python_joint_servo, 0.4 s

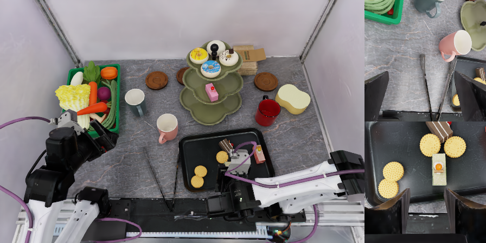R joints 96 68 39 -66 55 99, 100 -140 110, 82 5 -57, 2 -100 -7, 49. L joints -9 26 47 -55 -3 -34, 176 267 230, 83 -8 -55, 22 -87 45, 92. Camera -167 -26 940, 50 5 -86, 2 -100 -5
right.servo_j([1.675, 1.179, 0.672, -1.143, 0.965, 1.735])
right.gripper.move(0.049)
left.servo_j([-0.149, 0.446, 0.812, -0.954, -0.049, -0.594])
left.gripper.move(0.092)

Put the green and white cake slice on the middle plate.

right.servo_j([1.666, 1.194, 0.611, -1.137, 0.997, 1.730])
right.gripper.move(0.048)
